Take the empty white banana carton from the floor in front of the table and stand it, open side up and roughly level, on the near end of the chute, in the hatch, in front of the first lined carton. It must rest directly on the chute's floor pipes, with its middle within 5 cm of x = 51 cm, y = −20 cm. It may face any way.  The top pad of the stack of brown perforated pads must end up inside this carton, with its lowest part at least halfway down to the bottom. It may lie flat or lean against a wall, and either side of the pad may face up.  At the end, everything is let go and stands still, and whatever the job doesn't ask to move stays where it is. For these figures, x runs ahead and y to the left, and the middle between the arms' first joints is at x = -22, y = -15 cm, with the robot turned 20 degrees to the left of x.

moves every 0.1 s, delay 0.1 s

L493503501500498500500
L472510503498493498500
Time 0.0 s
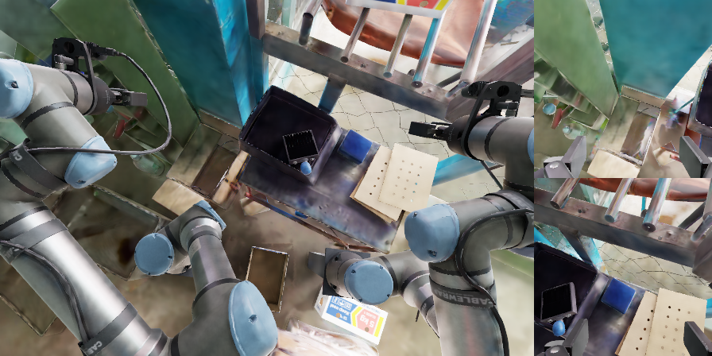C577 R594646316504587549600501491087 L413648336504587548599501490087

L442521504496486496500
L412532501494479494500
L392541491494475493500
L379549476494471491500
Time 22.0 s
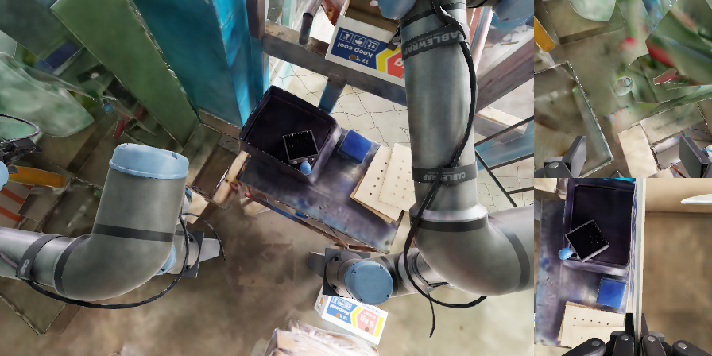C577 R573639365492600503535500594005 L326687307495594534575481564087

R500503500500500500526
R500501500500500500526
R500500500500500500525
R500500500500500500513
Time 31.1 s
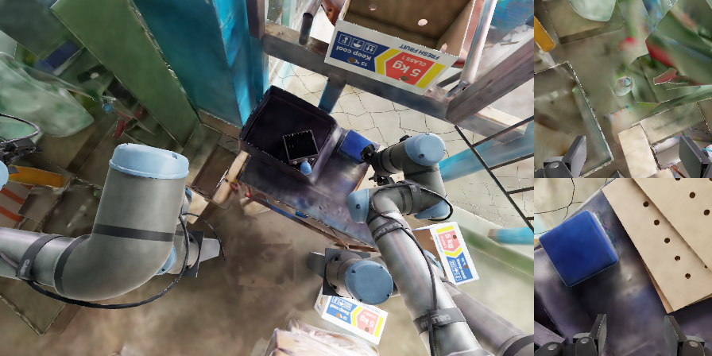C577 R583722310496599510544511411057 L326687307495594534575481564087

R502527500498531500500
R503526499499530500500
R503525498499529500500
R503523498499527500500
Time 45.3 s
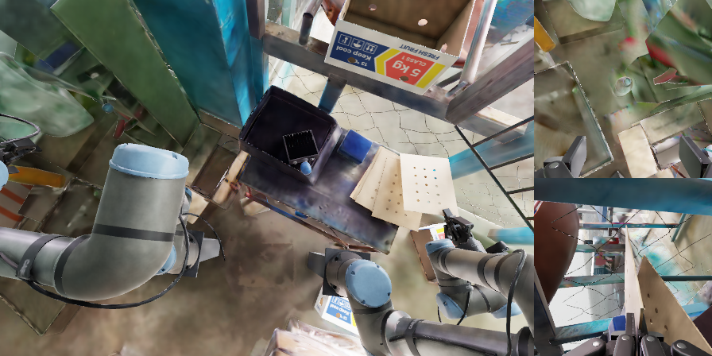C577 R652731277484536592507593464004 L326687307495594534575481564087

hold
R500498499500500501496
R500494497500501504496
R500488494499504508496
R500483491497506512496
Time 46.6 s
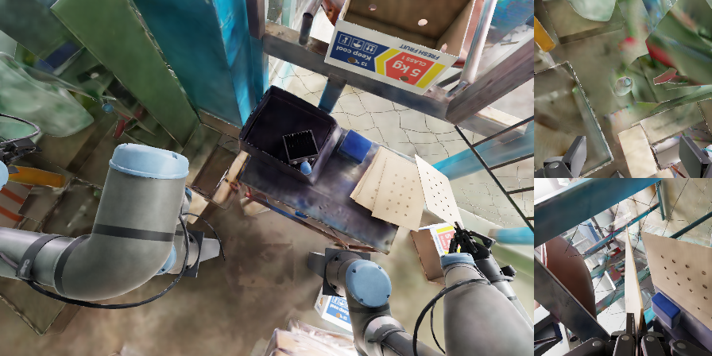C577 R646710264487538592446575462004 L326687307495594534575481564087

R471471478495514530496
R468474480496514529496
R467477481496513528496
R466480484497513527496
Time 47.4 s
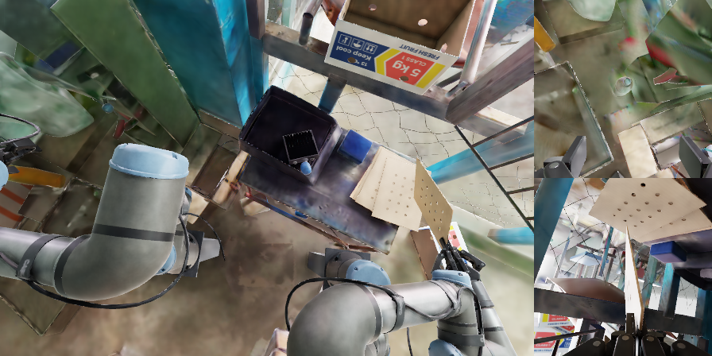C577 R623694253492537593403520484004 L326687307495594534575481564087

R483495496499506512496
R490497498500504507496
R495499499500502503496
hold
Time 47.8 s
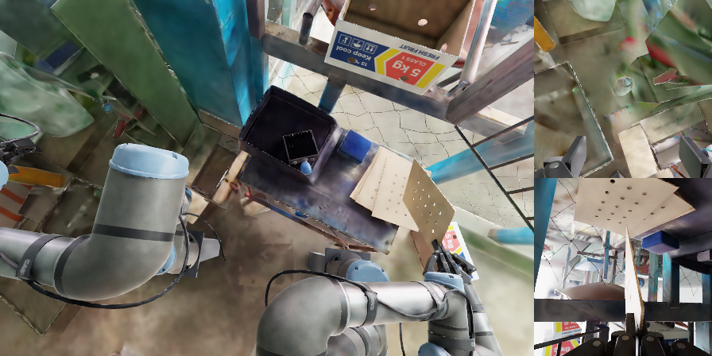C577 R617692251493536593401506490004 L326687307495594534575481564087

hold
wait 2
R501498501499499500496
R501495505498496499496
R500489511496492498496
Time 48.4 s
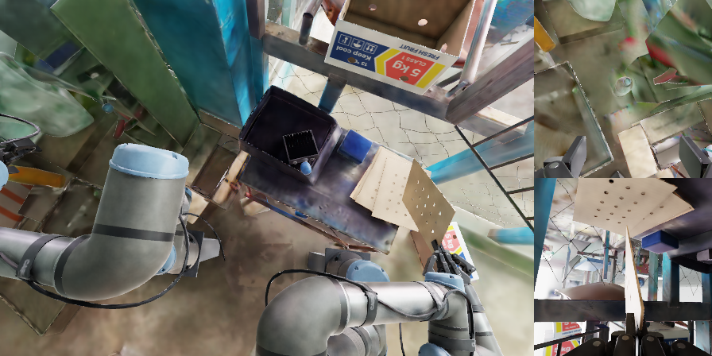C577 R617692251493536593401506490004 L326687307495594534575481564087

R499482517494487497496
R499475522492484495496
R497469527490482494496
R495464533490480491496
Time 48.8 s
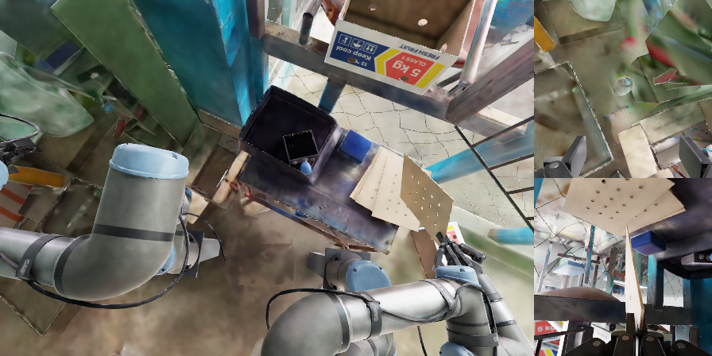C577 R617685258480544587404508474004 L326687307495594534575481564087

R491457537490479490496
R487451540491479488496
R481446542492480487496
R476442542494480485496
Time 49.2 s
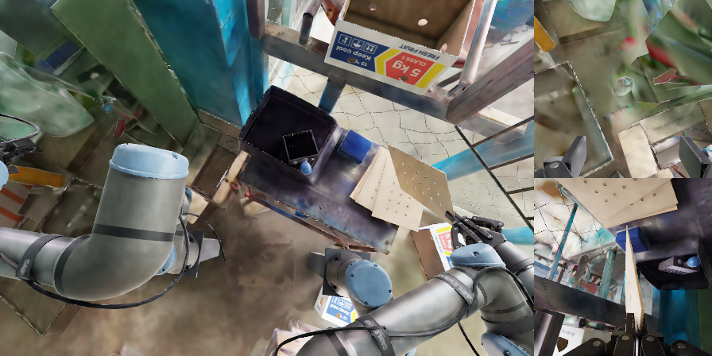C577 R614667273465560572417516446004 L326687307495594534575481564087

R471437541497481485496
R467434538500483485496
R463434534502485486496
R461434529504486487496
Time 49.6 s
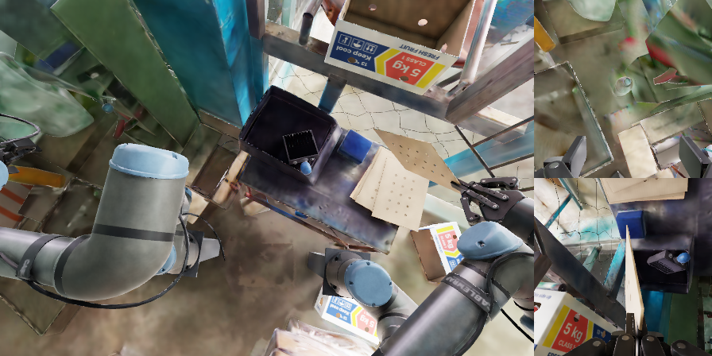C577 R605647286462568563433526430004 L326687307495594534575481564087

R461436522505488490496
R463440517506490492496
R466447511506492494496
R471456507506493495496
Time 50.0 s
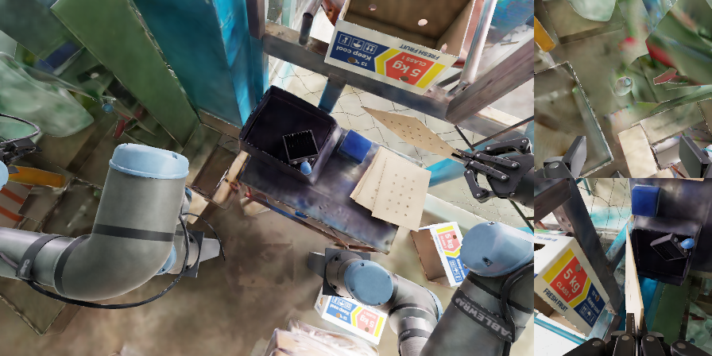C577 R590622295462569561450539423004 L326687307495594534575481564087

R478467503505495497496
R487480502503497499496
R494491501
R499497500
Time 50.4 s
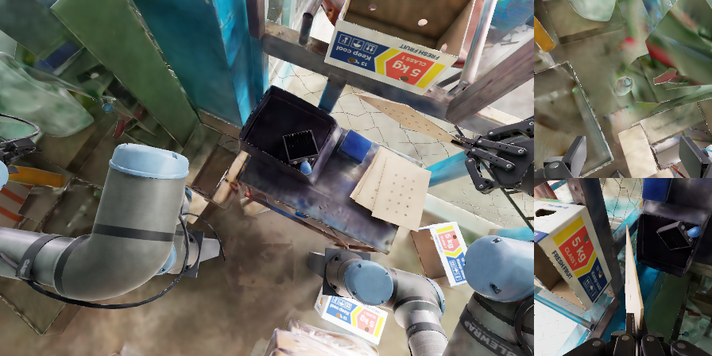C577 R584614296461568562454544423004 L326687307495594534575481564087

hold
hold
hold
hold
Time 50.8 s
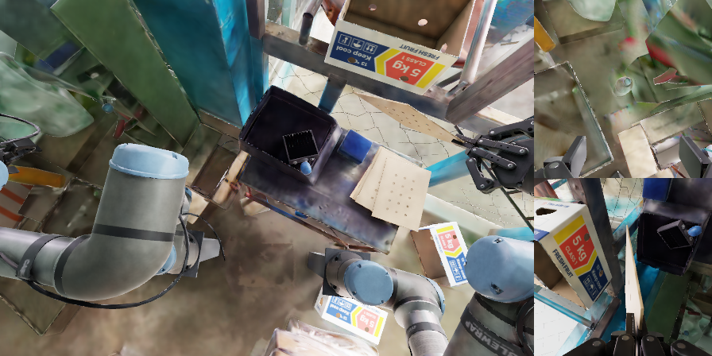C577 R584613296461568562454544423004 L326687307495594534575481564087

R500499502500500499496
R500496506501502496496
R501491511502504493496
R502483517504506491496
R503474522506507491496
R502466525508509492496
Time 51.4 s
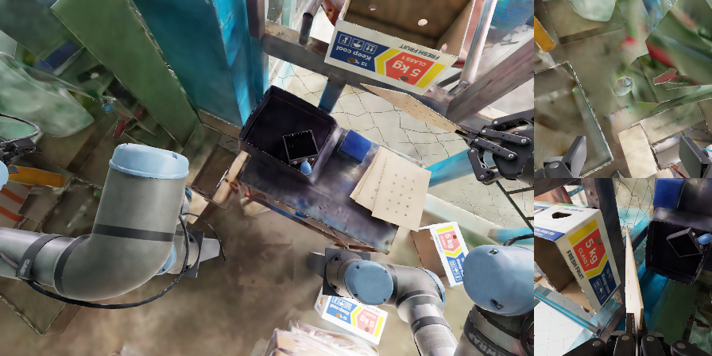C577 R585608301472569567454551427004 L326687307495594534575481564087

R501459526511510494496
R500454525513510496496
R499451522514510499496
R498455518512509502496
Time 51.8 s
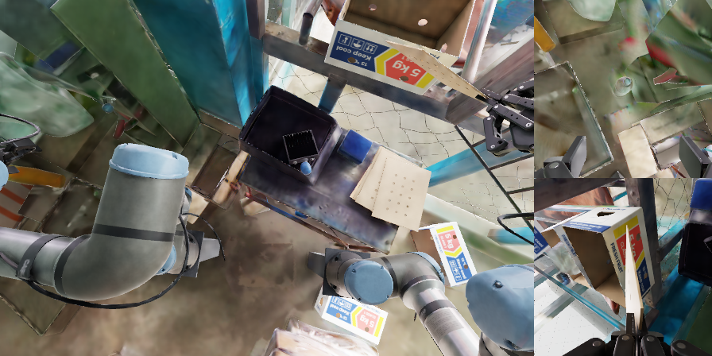C577 R586595309484562577451563439004 L326687307495594534575481564087

R498463513510507503496
R499476508507505502496
R500488503504502501496
R500496500
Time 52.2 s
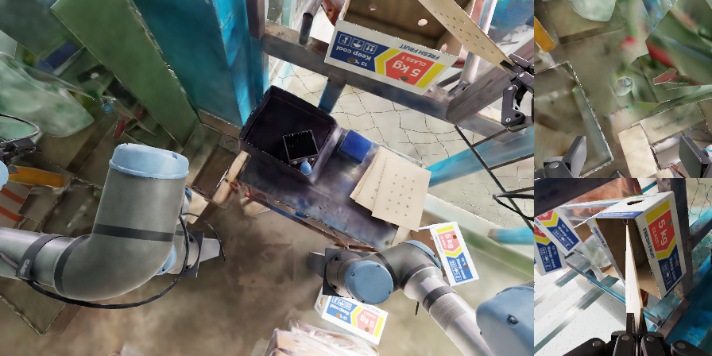C577 R585583314489552585445568451004 L326687307495594534575481564087

hold
hold
hold
hold
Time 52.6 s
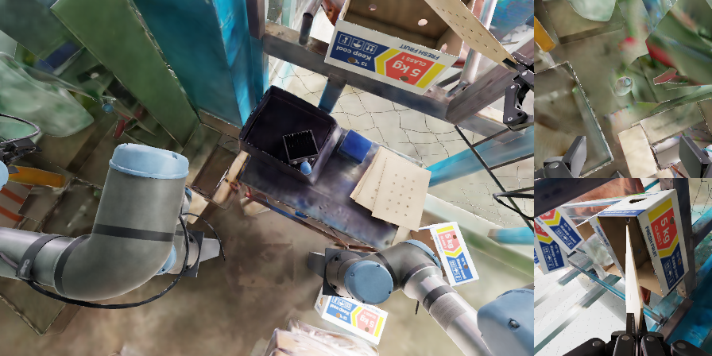C577 R585583314489551585445568452004 L326687307495594534575481564087

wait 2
R496506512499499498496
R485523542496496493496
R473549580493492486496
R469575606490489482496
R474591609489488481496
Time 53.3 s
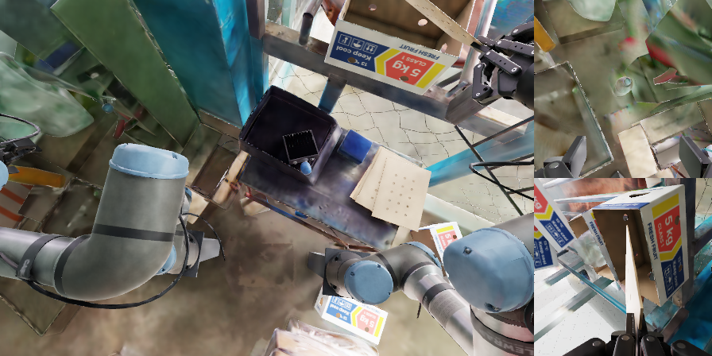C577 R580593332490557581455570445004 L326687307495594534575481564087

R484590593490488484496
R492567561493491489496
R498533528497496496496
R499509507
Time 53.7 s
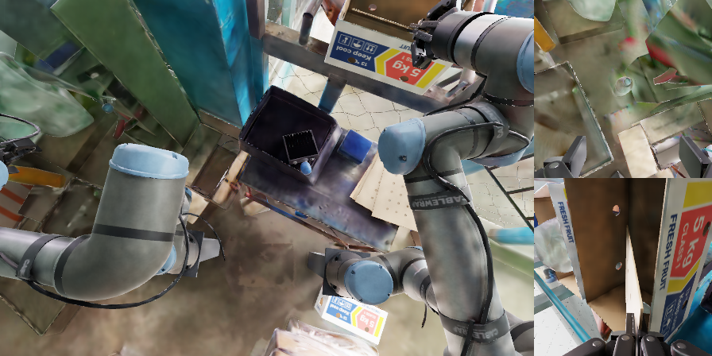C577 R575621362490568573475569432004 L326687307495594534575481564087

hold
hold
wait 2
R500505501
R501511502
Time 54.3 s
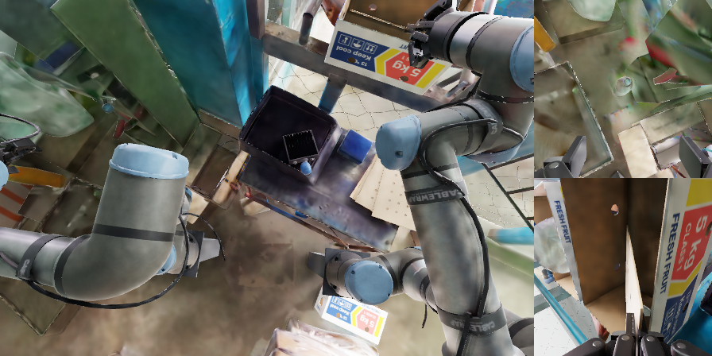C577 R575622363490568573475569432004 L326687307495594534575481564087

R501515502
R502516502
R501513502
R501511501
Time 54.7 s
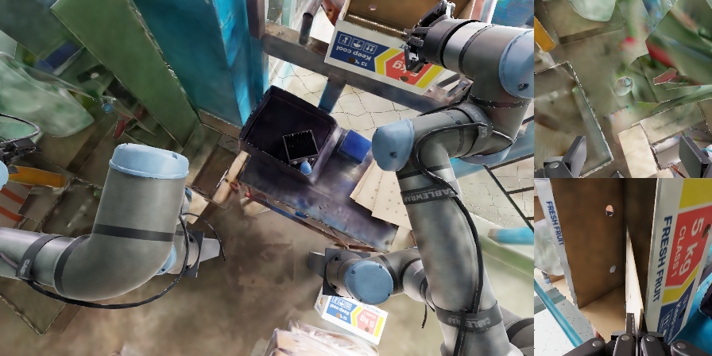C577 R576627363490568573475569432004 L326687307495594534575481564087

R500506501500500499521
R500503500500500499521
R500500500500500500520
R500500500500499500508
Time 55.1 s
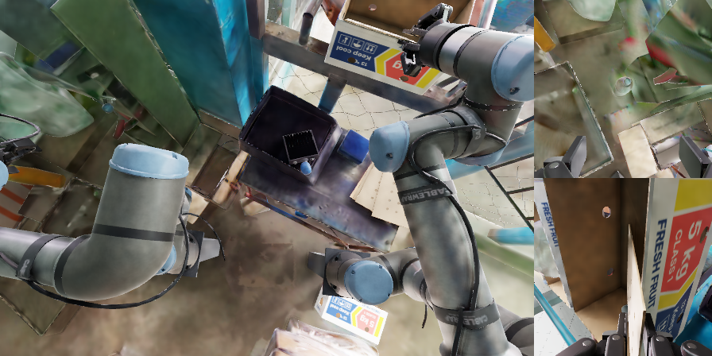C577 R576629364491568573475569432021 L326687307495594534575481564087

hold
hold
hold
hold
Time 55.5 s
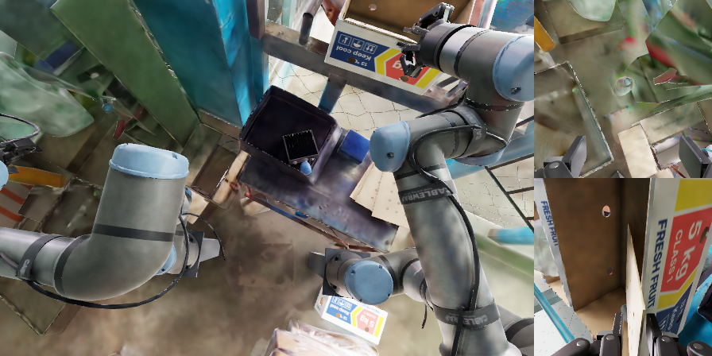C577 R576629364490568573476569432024 L326687307495594534575481564087

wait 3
R501495495
R502492491
R502489487
R501491490
R501490490
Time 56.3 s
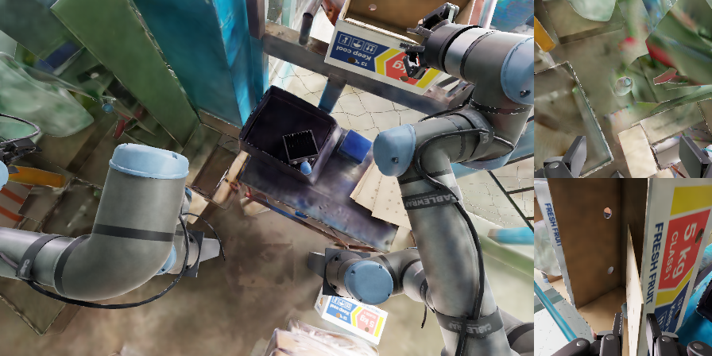C577 R576627361490568573476569432024 L326687307495594534575481564087

R502490489
R502488487
R501490489
R500490490500500500506
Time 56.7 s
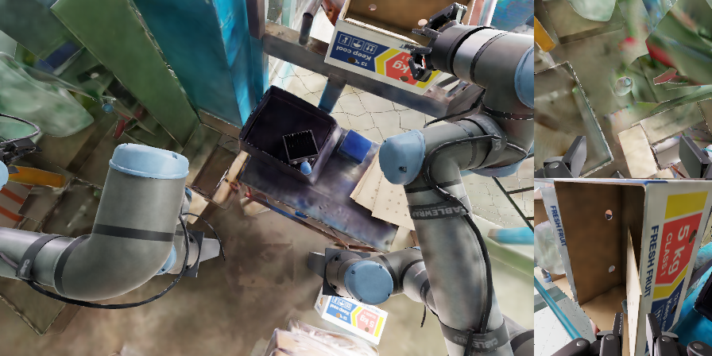C577 R577623357490568573476569432024 L326687307495594534575481564087

R500491489500500500506
R499489487500500500506
R499489487
R499490489
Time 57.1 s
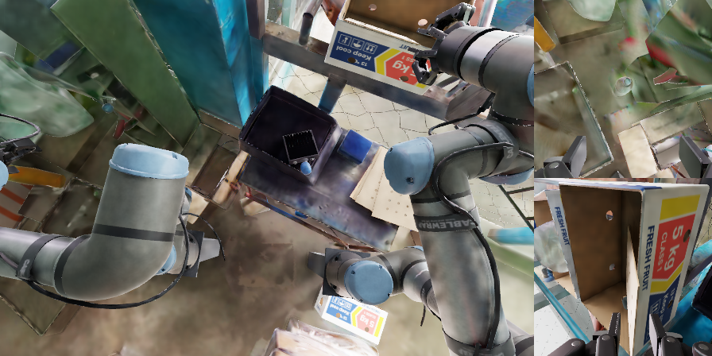C577 R577619353490568573476569432030 L326687307495594534575481564087

R500495494
R500498497
hold
hold
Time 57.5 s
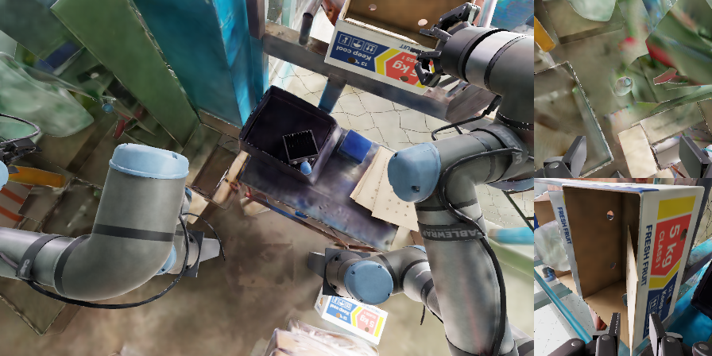C577 R576617351490568573476569432030 L326687307495594534575481564087

R500507498499500500500
R500525491496500499500
R500552482492500499500
R501578470489500498500
R504599460486499497500
R506613450484499496500
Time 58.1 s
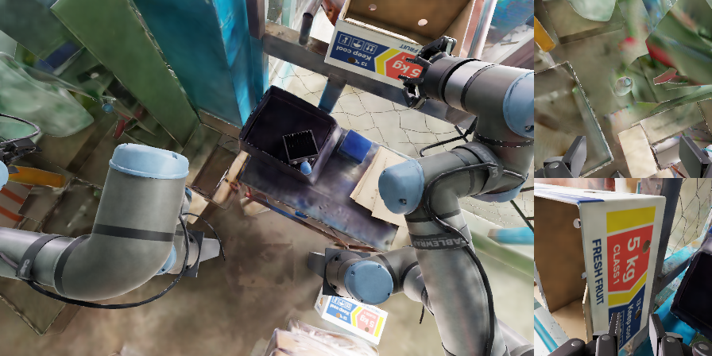C577 R577637344491575566477562425030 L326687307495594534575481564087

R509621443482499496500
R511623437482499496500
R514619435483499495500
R515608436485500495500
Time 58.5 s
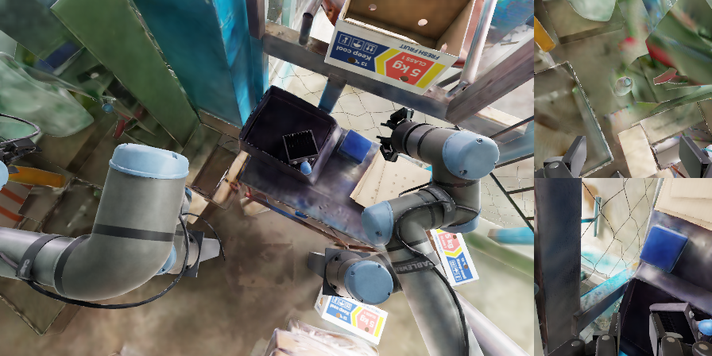C577 R579680323494588548480546413030 L326687307495594534575481564087

R514592443487500496500
R512571454489500497500
R508545470493499498500
R504520487497500499500
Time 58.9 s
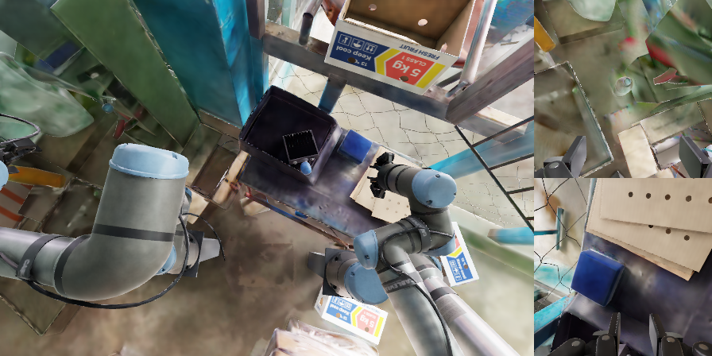C577 R583711304498594533482532407030 L326687307495594534575481564087

R501506496
hold
hold
hold
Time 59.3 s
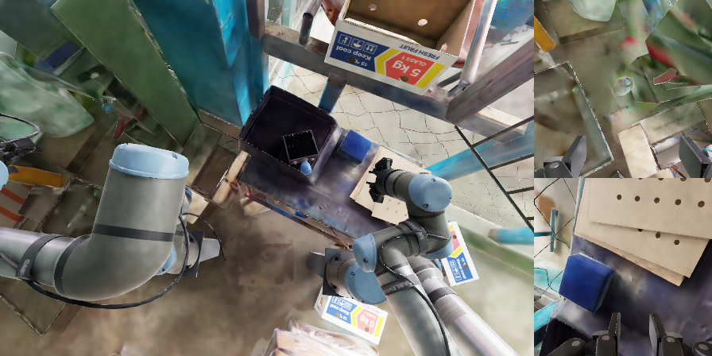C577 R584714302498595532482531407030 L326687307495594534575481564087

hold
R508504500499501498500
R531514502497506493500
R564528502493512486500
R594540495488517481500
R613548479483519479500
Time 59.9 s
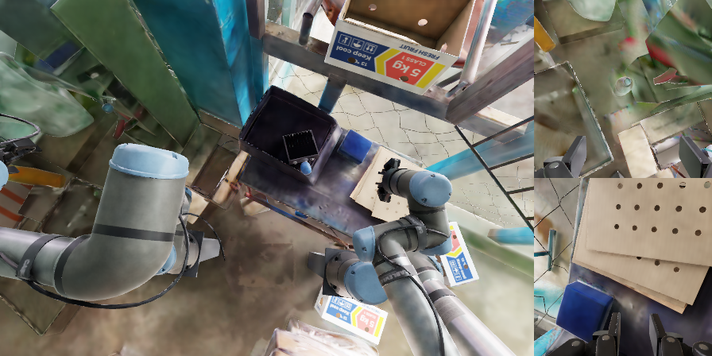C577 R602723301515596523475526407030 L326687307495594534575481564087

R620550460479520479500
R614549443477519482500
R598543435477517485500
R574534438481513490500
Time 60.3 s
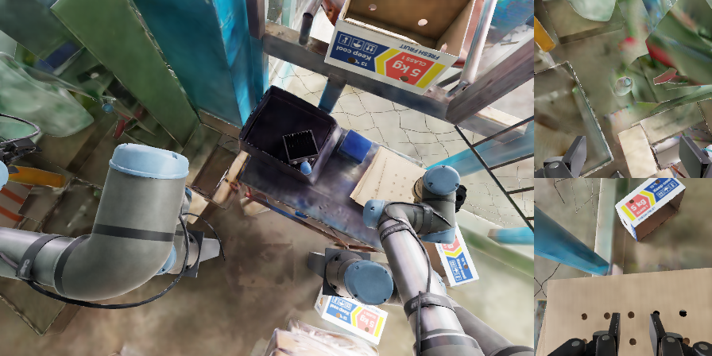C577 R638738285536593494459510409030 L326687307495594534575481564087

R545522456487508494500
R520510479494503498500
R505503495
hold
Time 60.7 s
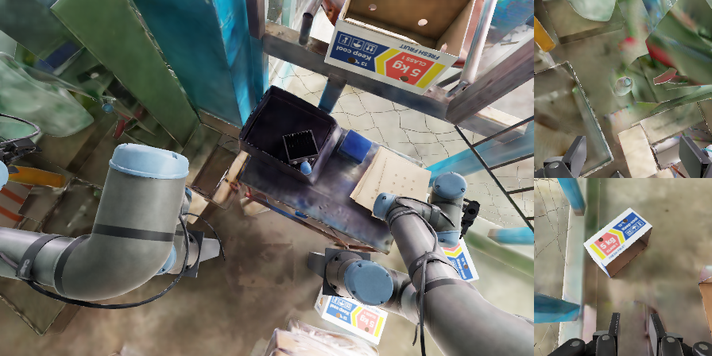C577 R653746270541588476451499413030 L326687307495594534575481564087

hold
hold
R500506500501500500540
R500512501501500500540
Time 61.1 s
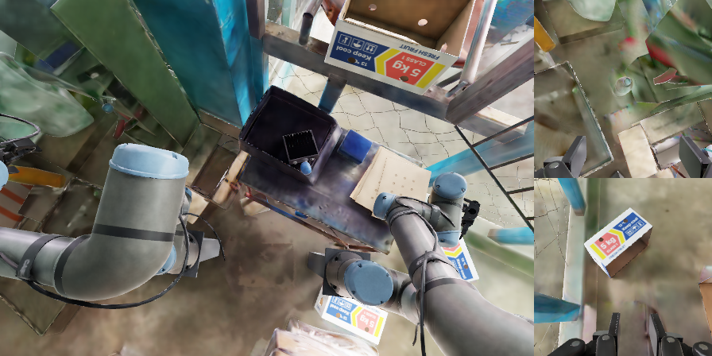C577 R653746270541588477451500413031 L326687307495594534575481564087

R499511500500500500540
R499511500499500500540
R499512500500500500529
R500511500500500500515
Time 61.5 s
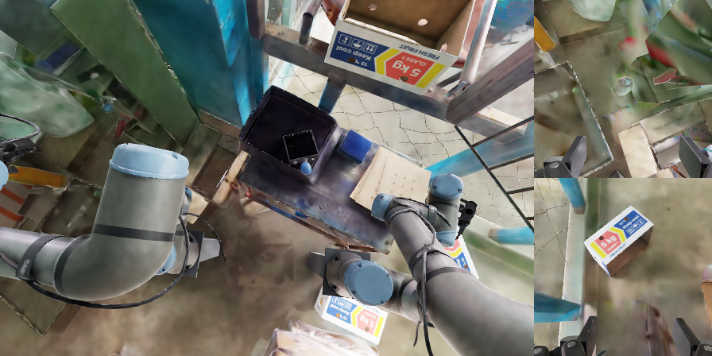C577 R653750270541588477451500413078 L326687307495594534575481564087

R500511500
R500513500
R500511500
R499507499
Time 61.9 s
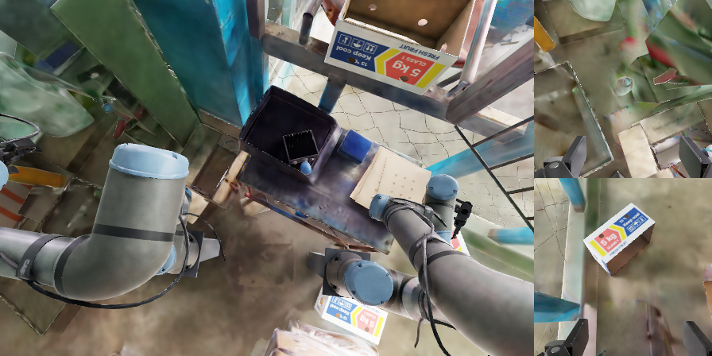C577 R653755271541588477451500413087 L326687307495594534575481564087

R499504499
R494504501
R490502504
R486500506
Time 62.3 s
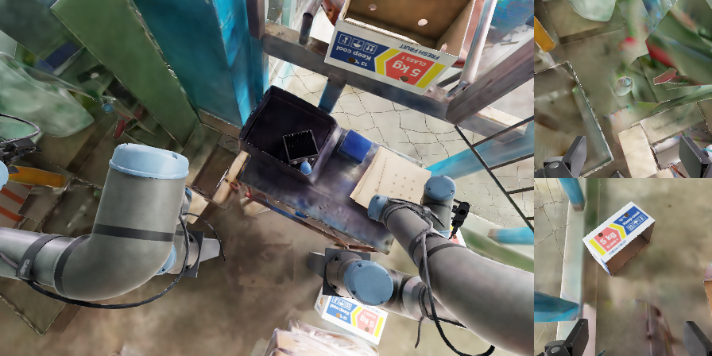C577 R652756271541588477451500413087 L326687307495594534575481564087

R486500506
R485501506
R485501506
R485500506
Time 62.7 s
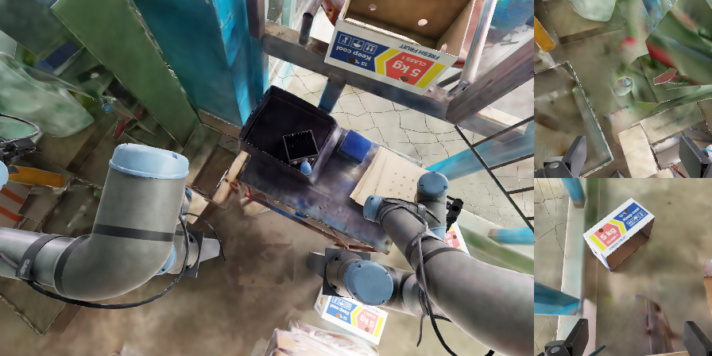C577 R647756274541588477451500413087 L326687307495594534575481564087

R485500506
R485500506
R486501506
R486500506
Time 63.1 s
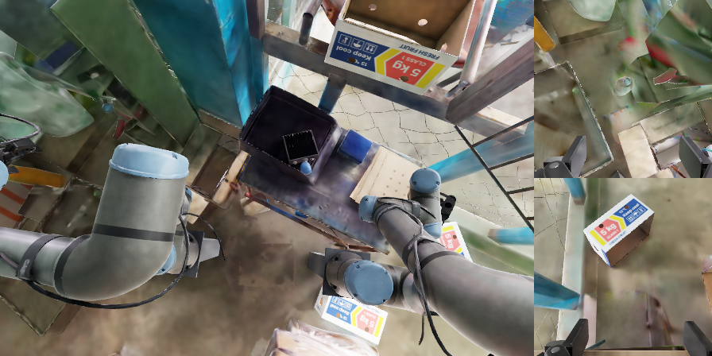C577 R642756276541588477451500413087 L326687307495594534575481564087

R486500506
R485500506
R485500506
R485500507
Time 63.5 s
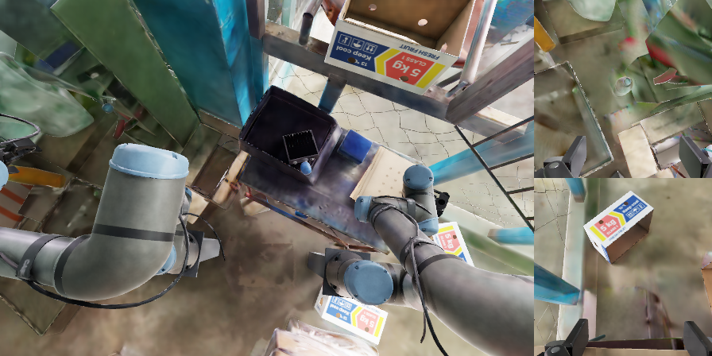C577 R638756279541588477451500413087 L326687307495594534575481564087

R486500506
R491498504
R497496501
R501490500
